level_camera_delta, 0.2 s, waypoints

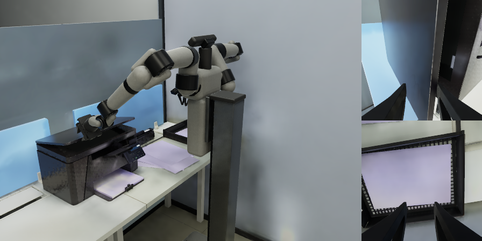R 23 591 1937, -7 100 -6, -68 -1 74, 31. L -430 523 1245, -61 65 45, 54 76 -37, 36. Base. Camera 836, 0 34 94, 100 0 0

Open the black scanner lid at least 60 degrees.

R500500500500500500501 L486467506499500502501 B500500500
